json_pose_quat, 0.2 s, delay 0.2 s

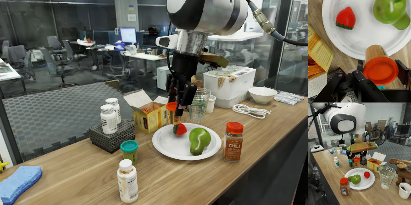R 617 -10 133, 11 18 -98, -88 48 -1, 50. Camera 289 432 376, 63 -68 -37, -74 -67 -4
{"arm": {"position": [0.617, -0.010, 0.133], "rotation": [0.096, -0.506, 0.856, 0.049], "gripper": 0.050}}

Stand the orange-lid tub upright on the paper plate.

{"arm": {"position": [0.615, -0.008, 0.125], "rotation": [0.092, -0.508, 0.855, 0.056], "gripper": 0.010}}
